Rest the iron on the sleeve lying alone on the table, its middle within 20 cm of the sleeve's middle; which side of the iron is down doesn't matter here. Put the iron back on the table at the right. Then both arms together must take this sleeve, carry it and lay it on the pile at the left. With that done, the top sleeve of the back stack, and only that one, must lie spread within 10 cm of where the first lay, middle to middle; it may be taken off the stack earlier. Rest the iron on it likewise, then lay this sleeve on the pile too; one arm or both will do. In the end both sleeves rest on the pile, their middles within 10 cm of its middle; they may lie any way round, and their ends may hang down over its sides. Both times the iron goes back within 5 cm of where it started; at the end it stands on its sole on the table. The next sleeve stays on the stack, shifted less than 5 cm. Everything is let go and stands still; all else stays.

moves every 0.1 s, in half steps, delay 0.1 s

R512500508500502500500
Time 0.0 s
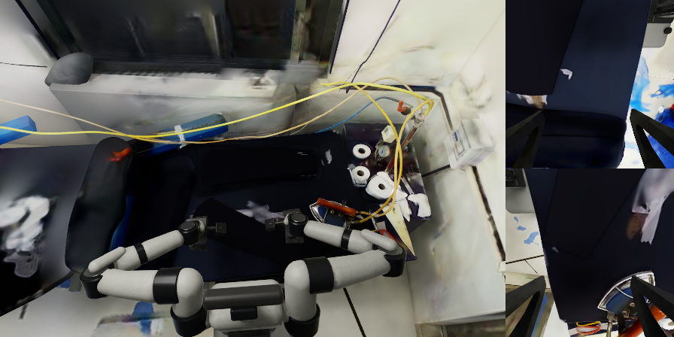C559 R532804353503600500497500600089e587716303 L439805347500600498507498400089e387717293

R525500518500506500500
R555504537502512499500
R580506550502518499500
R603510558500522500492e504482485
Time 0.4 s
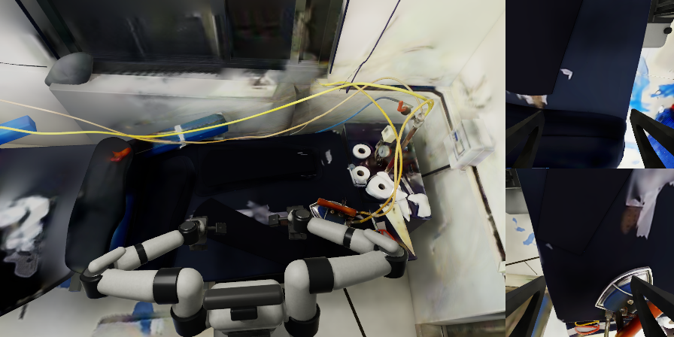C559 R538804358502600500501500600089e588715302 L439805347500600498507498400089e387717293

R609512562500522500492e501488493
R612504574504524498492
R606502574503524501500
R606510565501522502494
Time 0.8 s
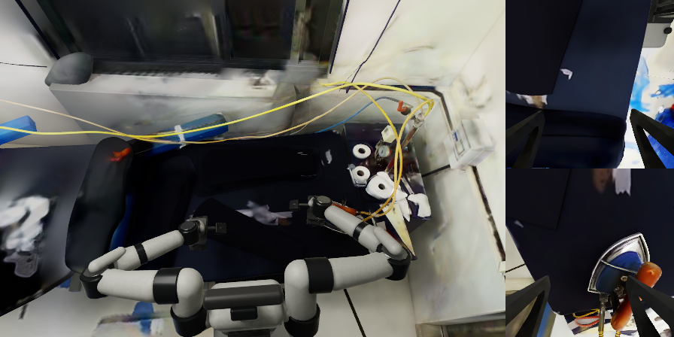C559 R559806372501600501517499599079e589714301 L439805347500600498507498400089e387717293

R605516557497522503500
R589514555497520503495
R581512552499518503500
R552512534498512501500
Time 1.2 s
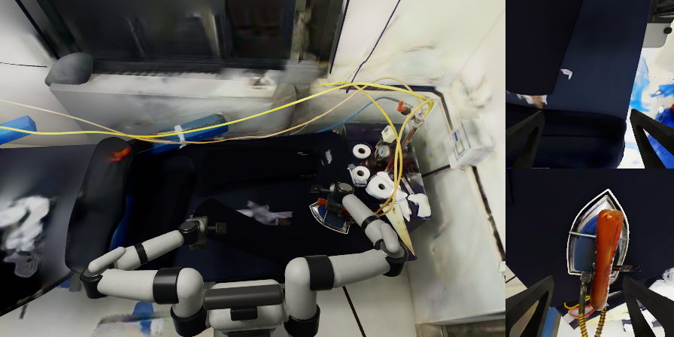C559 R581807385500600500532500595072e588717304 L439805347500600498507498400089e387717293

R535510520498508501500
R512506508
R502502506
hold
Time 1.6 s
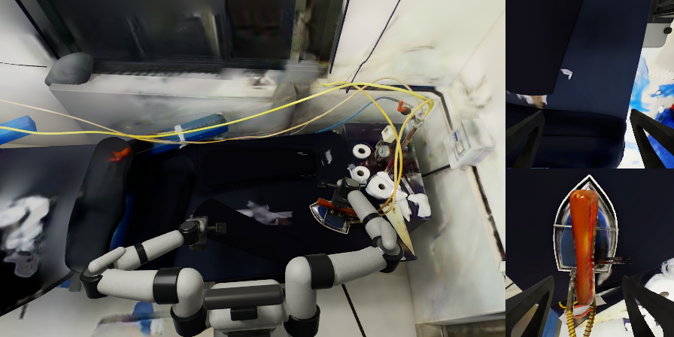C559 R586809388499600500536500593072e588721307 L439805347500600498507498400089e387717293

hold
R504500498
R504500498
R504500498
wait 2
R502506495
R504510489501502497500
R504526489
R504536494
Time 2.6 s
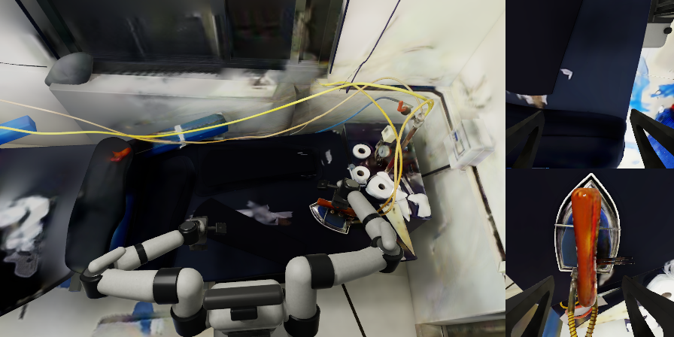C559 R587810388499600500537501593072e588722307 L439805347500600498507498400089e387717293

R501552493
R501558497
R496554502
R496548502
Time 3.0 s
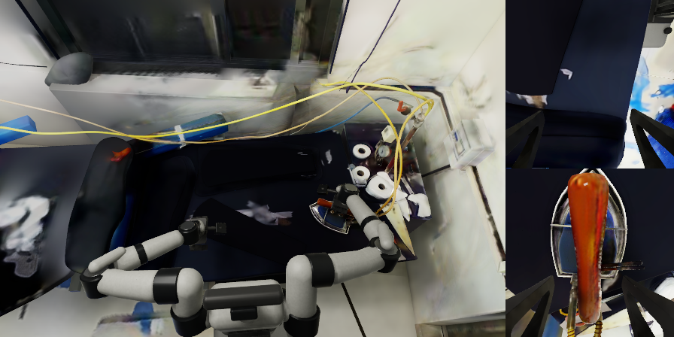C559 R588819386500600499538501593072e587725308 L439805347500600498507498400089e387717293

R498530505
R500518504
R499506507503500501460
R501502506503500501460
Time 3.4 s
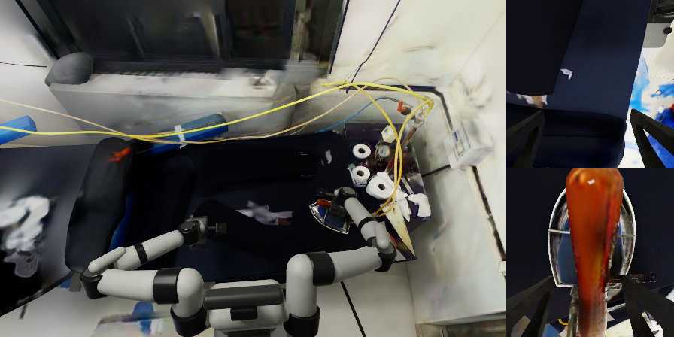C559 R587825386500600498537502593064e587729309 L439805347500600498507498400089e387717293

R501500506502500499460
R499500503502500499464
R499502503502500499469
R498502501502500499469
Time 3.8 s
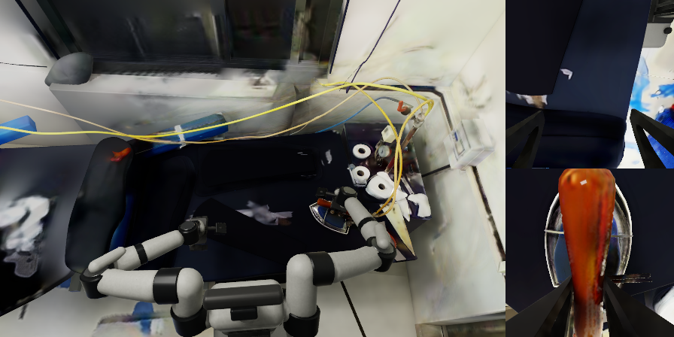C559 R587825386500600499537501593032e587729309 L439805347500600498507498400089e387717293

R498502501500500500469
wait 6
R499490503
R498478501
R493460499
R488438503502496499490
R468438501504490500490
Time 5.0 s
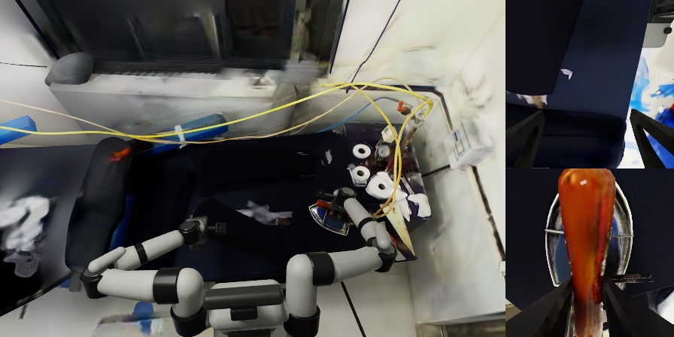C559 R586825383499600496536504593032e587728309 L439805347500600498507498400089e387717293

R454438509510486498490
R442444512513482499490
R440450517514482498490
R443454514514482496490
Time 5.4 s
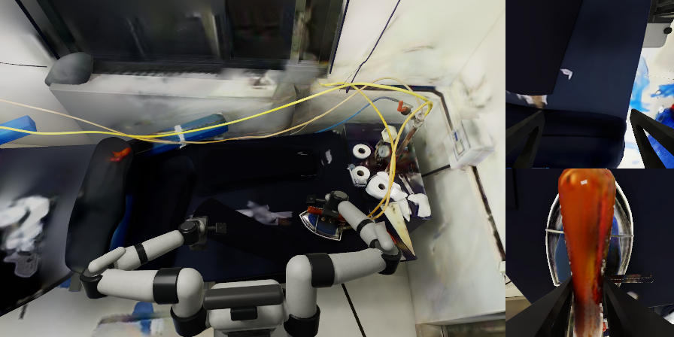C559 R573822377498600493526507596032e588724306 L439805347500600498507498400089e387717293

R444458511512482497490
R443458514512482497490
R441458515514482496490
R465460524514488498490
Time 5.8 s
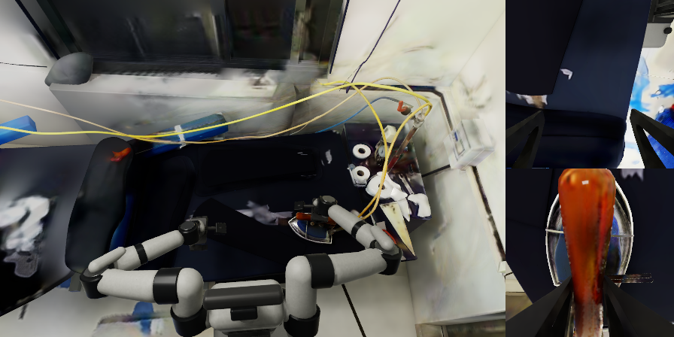C559 R561822372498600492514508599032e588723306 L439805347500600498507498400089e387717293

R457462523513486499490
R449464518514484498490
R430464510513480499490
R447466518512486502490
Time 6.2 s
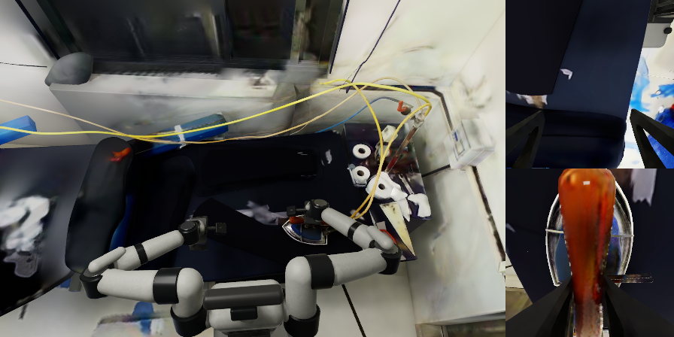C559 R553821368500600494505506600032e587723306 L439805347500600498507498400089e387717293

R447466518511486500490
R444466516513484499490
R431468506511480500490
R448470511509486501490
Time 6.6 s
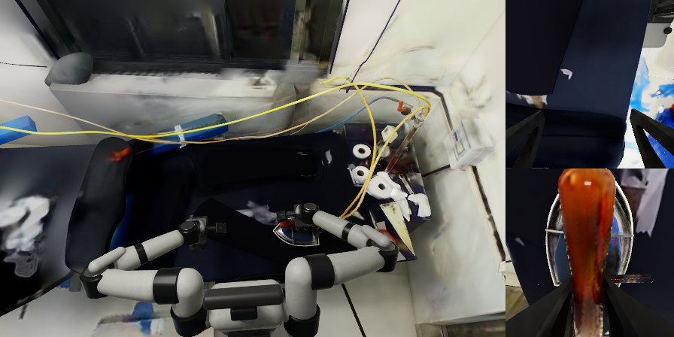C559 R543820366501600495496505600032e586723308 L439805347500600498507498400089e387717293

R442468512510484502490
R439468511511482500490
R427470503509480501490
R442472507507486501490
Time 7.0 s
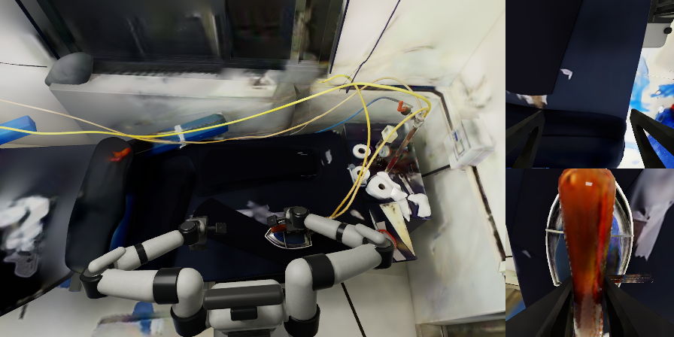C559 R533820363501600496486504599032e584725310 L439805347500600498507498400089e387717293

R437472505508484503490
R434472504509482501490
R424472500509478501490
R417472494506478504490
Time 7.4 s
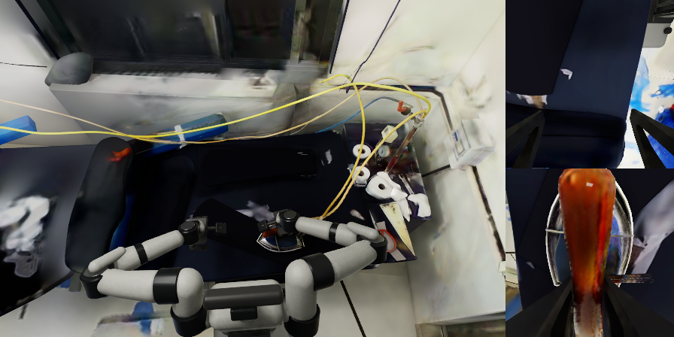C559 R523820360502600496476504597032e581727314 L439805347500600498507498400089e387717293

R425474497506480504490
R446476506508486503490
R465488511507492501490
R475496513507494501490
